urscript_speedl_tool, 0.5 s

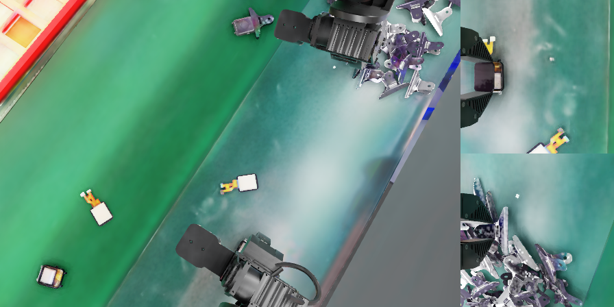R 279 663 347, 46 83 30, 27 -46 85, 21. L 36 682 -66, 1 100 0, 54 -1 84, 41. Camera 707, 0 98 19, 100 0 0

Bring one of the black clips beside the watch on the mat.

speedl(in_tool([0.000, 0.000, 0.000, 0.00, 0.00, 0.00]), a=5) # right
rq_move(221) # right
speedl(in_tool([0.019, -0.002, -0.007, 0.00, 0.00, 0.00]), a=5) # left
rq_move(166) # left
